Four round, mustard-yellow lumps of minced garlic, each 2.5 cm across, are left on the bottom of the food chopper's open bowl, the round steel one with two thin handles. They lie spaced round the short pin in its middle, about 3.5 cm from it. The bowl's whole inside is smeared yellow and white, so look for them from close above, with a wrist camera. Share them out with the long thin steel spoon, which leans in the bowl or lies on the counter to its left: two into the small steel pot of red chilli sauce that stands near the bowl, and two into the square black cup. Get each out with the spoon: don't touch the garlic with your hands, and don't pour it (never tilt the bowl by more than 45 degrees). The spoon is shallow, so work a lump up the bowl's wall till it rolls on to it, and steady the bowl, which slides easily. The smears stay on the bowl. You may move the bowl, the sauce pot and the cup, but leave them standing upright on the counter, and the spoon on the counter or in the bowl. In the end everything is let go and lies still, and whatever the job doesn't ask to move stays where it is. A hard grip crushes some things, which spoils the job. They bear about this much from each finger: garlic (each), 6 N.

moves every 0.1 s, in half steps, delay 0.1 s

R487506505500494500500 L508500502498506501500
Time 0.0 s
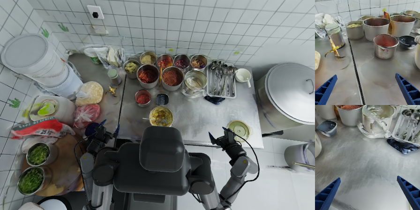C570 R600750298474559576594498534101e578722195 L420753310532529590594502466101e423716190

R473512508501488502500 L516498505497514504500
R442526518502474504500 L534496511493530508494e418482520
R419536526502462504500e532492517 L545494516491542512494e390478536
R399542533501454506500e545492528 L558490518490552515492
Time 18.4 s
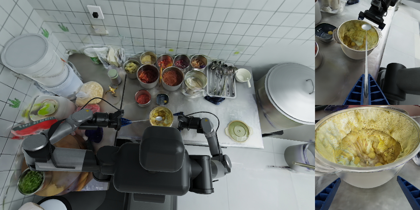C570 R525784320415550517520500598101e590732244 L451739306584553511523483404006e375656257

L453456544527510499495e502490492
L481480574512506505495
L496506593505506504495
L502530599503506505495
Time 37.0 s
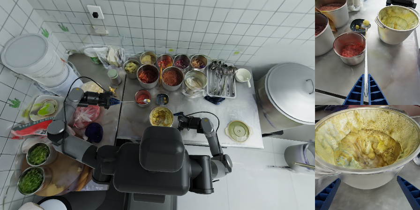C570 R525784320415550517520500598101e591732245 L429750348580559513518498402006e379683280

L468504538498492505495
L480502527499494503495
L492502511
L497500504
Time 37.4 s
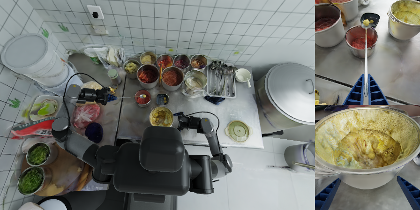C570 R525784320415550517520500598101e591732245 L423751355577562517523498403006e381685284

hold
hold
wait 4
L504504503499500503495
L506506503499500507495
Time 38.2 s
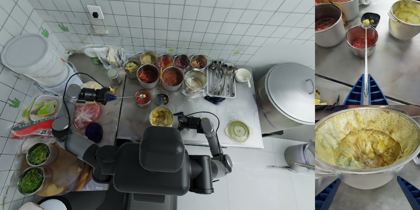C570 R525784320415550517520500598101e591732245 L422752356576562517523498403006e382685285

L515510506496500514495
L517512506494500519495
L527506508495502528495
L530498509493502538495
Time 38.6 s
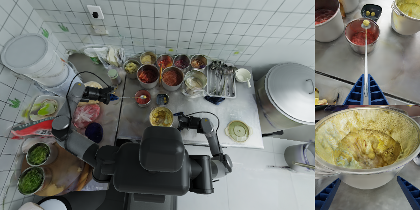C570 R525784320415550517520500598101e591732245 L426755357566574514524497403006e383681287

L541476512493502545495
L543462513491502550495
L549448514492506548495
L550444511493506545495
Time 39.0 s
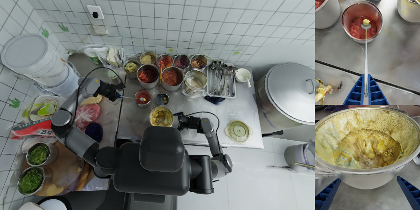C570 R525784320415550517520500598101e591732245 L433749358537593507525497403006e389672293

L540456510495504532495
L530468509498504522495
L510488506500500512495
L505494504
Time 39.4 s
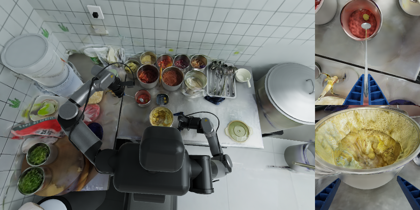C570 R525784320415550517520500598101e591732245 L439743360521598504524499403006e397668300

hold
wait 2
L494488497500500496495
L488476495501500493495
L483454486503498485495
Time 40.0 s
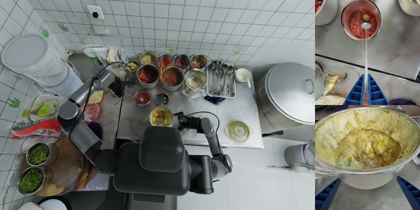C570 R525784320415550517520500598101e591732245 L438740360523597505524499403006e395666298

L482440476503500480495
L490438457504502477495
L506444440504504475495
L524458423505506479495
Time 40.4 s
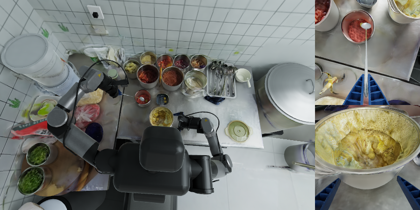C570 R525784320415550517520500598101e591732245 L436728351538592507522498403006e387662288

L539470413505506484495
L556482407501508490495
L563490406500508496495
L576502417498510505495
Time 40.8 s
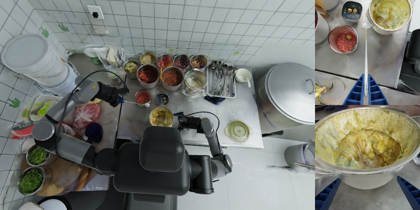C570 R525784320415550517520500598101e591732245 L447724333545589506518498402006e382659279

L580510429499510514495
L582516455498510529495
L579518477495506541495
L579522498494504547495
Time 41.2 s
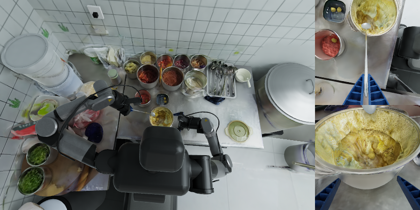C570 R525784320415550517520500598101e591732245 L462728323527596501516497401006e391658289

L576526510493502550495
L570534512494500542495
L562540509496500534495e640482555
L542534506497498524495e601476526
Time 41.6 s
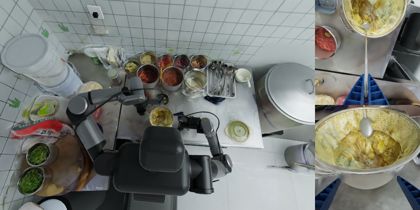C570 R525784320415550517520500598101e591732245 L476735325497600496517497402006e416658308

L525522504499498514495
L511512503
L504504500
hold
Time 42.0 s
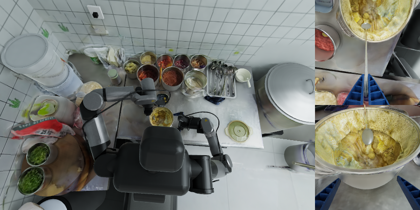C570 R525784320415550517520500598101e591732245 L479738326491599496518498402006e427656311

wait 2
L501506497
L501514497
L503526496
L503534496e514486497
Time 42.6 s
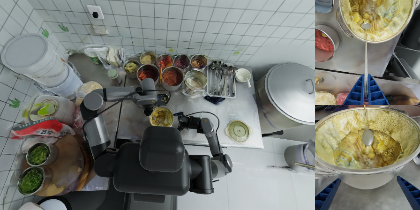C570 R525784320415550517520500598101e591732245 L479740326491599496518498402006e428656311

L502530495e516478496
L499520498
L499518498501500497495
L497518499501500493495
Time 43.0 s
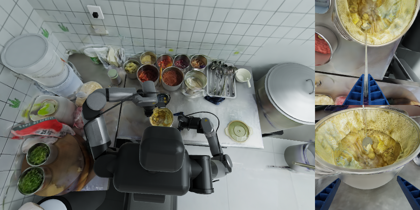C570 R525784320415550517520500598101e591732245 L480745325491600496518498402006e428655311

L493518499501498486495
L496520500501500481495e456498490
L505516502501500486495e476498493
L517510502500500491495
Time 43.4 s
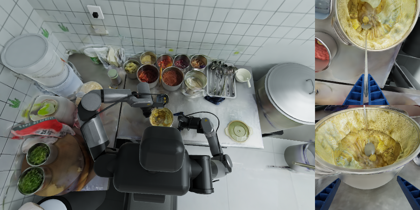C570 R525784320415550517520500598101e591732245 L480748326502600497519497402006e424656310

L531506503
L539504504
L530504497497486495495
L518506490493476492495
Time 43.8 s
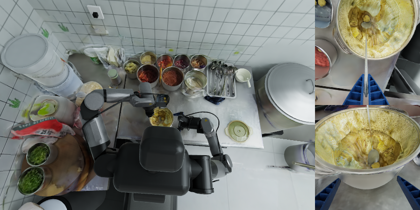C570 R525784320415550517520500598101e591732245 L486749326505600497522496403006e424657311

L498508480488460486495
L486512471484448484495
L479514466482446485495
L482514464482448485495
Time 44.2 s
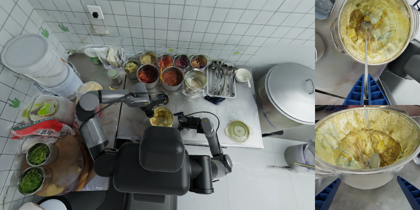C570 R525784320415550517520500598101e591732245 L485751321518598491552483416006e417658309

L486510471487462489495
L491508480492476493495e464516488
L497504490495490496495e479514495
L500502496
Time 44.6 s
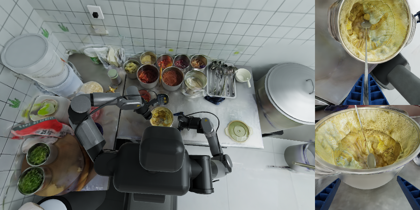C570 R525784320415550517520500598101e591732245 L483753317525596489566474430006e410660306

L501498497
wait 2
L502500499500502500495
L502500499501504502495
L497506499504506498495
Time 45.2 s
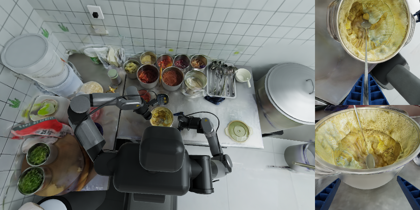C570 R525784320415550517520500598101e591732245 L483753317525596488565474429006e408661306

L495512503507508492495
L484526504509508484495
L476536506512508475495
L475536505512506475495
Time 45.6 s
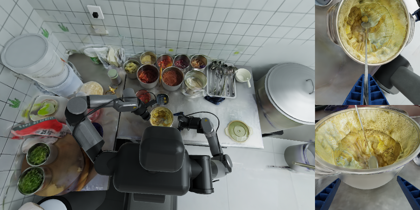C570 R525784320415550517520500598101e591732245 L481756319536593493557472423006e403663303

L480530504508504477495
L487520505508504482495
L488512507507502484495
L491506505508504486495
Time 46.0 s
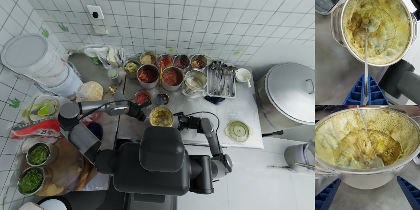C570 R525784320415550517520500598101e591732245 L478761320549587498551470419006e393668297

L490504503507504487495
L487500498508504486495
L483500498509504484495
L478502494515506478495
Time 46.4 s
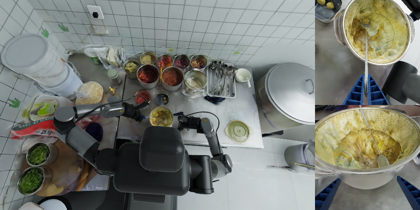C570 R525784320415550517520500598101e591732245 L476761320558581502544471415006e387670290

L474504494520506473495
L472510490519506472495
L479510495512502480495
L480512497513500482495
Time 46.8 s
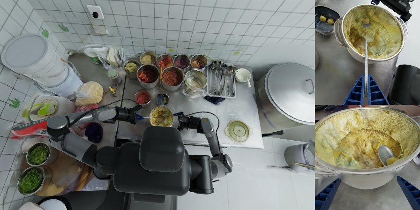C570 R525784320415550517520500598101e591732245 L472761319572569509535475410006e379675281

L487508501514502483495
L474502507514504483495
L470486516523512480495
L459462529521512488495
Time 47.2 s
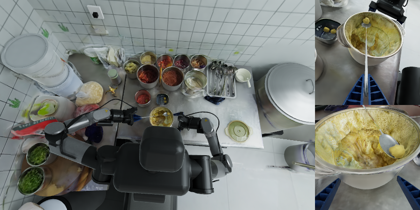C570 R525784320415550517520500598101e591732245 L468760321581557513525486404006e376678274

L457442537517510498495
L447442552515506503495
L439456554509500504495
L426476561505494504495
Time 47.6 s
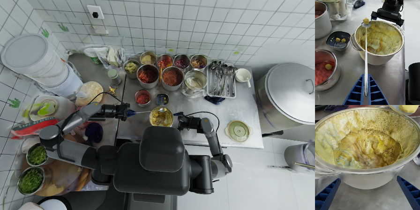C570 R525784320415550517520500598101e591732245 L457750329582556514521494402006e375677271

L420492567502492504495
L417504569500492504495e504532511
L421506568500494504495e506540519
L421508568498492505495
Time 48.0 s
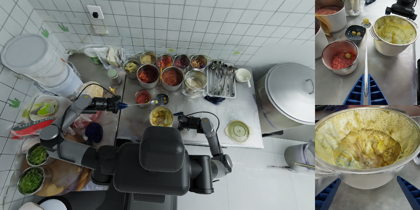C570 R525784320415550517520500598101e591732245 L440749343579558518526495404006e376679273

L422508570498492505495
L430508564499494507495
L438508557499494507495
L457504542
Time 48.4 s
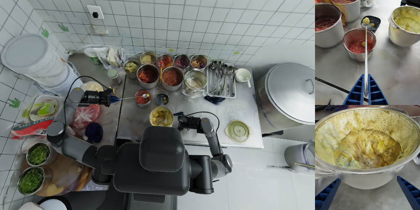C570 R525784320415550517520500598101e591732245 L425751355575562521531495405006e379684279

L472502529499498503495
L489502513
L497502504
hold
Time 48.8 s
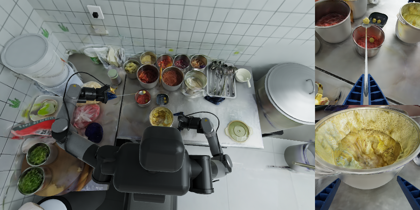C570 R525784320415550517520500598101e591732245 L422751359574563522532495406006e381686283

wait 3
L503504501499500503495
L503508501498500505495
L511510503496500514495
L516510505495500521495
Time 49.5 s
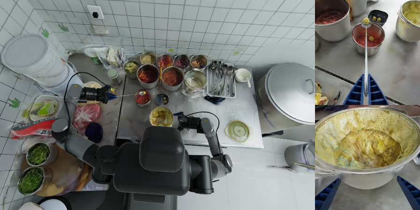C570 R525784320415550517520500598101e591732245 L422754359571567521533494406006e381685284

L527502508493502529495
L530498509490502535495
L538476516489504542495
L544460517487504551495
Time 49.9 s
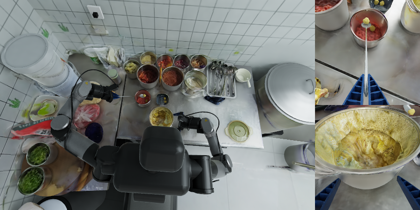C570 R525784320415550517520500598101e591732245 L427754360551585514535494407006e385679289

L552446519488506548495
L551442518490506544495
L536456516493502533495
L527468512495502521495
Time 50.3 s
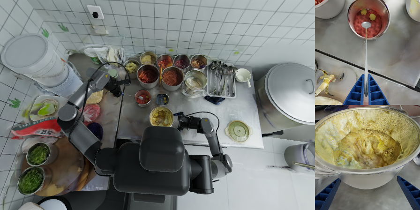C570 R525784320415550517520500598101e591732245 L436744363523597505535497406006e395672300

L510486506499500510495
L505492504
hold
hold
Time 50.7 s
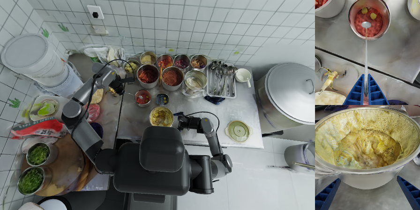C570 R525784320415550517520500598101e591732245 L437743363519598504535497406006e399670302

hold
L489492497503500494495
L477484492506502485495
L461474476509502470495
L455468463512502459495
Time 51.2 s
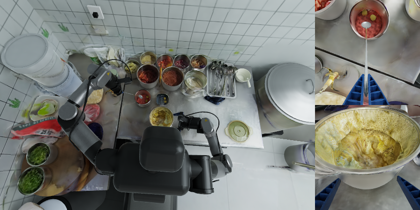C570 R525784320415550517520500598101e591732245 L434739361530595508532497405006e392669295

L467476445512502459495
L492488431512504459495
L521500418509506463495
L535508410505506468495
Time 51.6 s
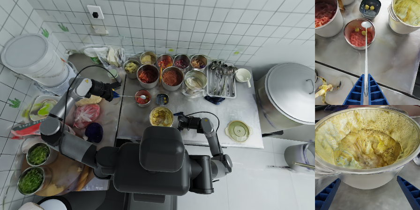C570 R525784320415550517520500598101e591732245 L432735349557581515528498404006e379667278

L556508407502508478495
L565506412501508486495
L582504416502512495495
L585508419497512504495
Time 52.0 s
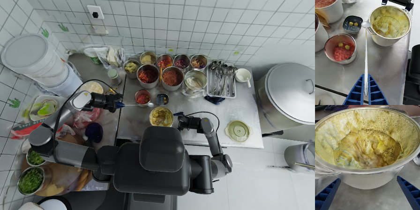C570 R525784320415550517520500598101e591732245 L446737331567574512522496402006e376663269

L591516429499514510495
L594522439499514514495
L591534459498512522495
L585544476500510525495
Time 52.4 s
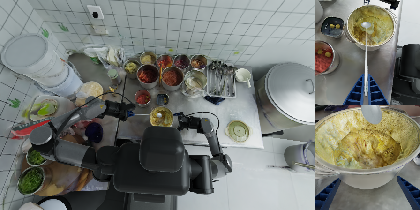C570 R525784320415550517520500598101e591732245 L463742319558581506516495401006e378665275

L573550492500508525495
L563554498498506526495
L542550502498504522495e553552576
L529546502499504514495e541546550
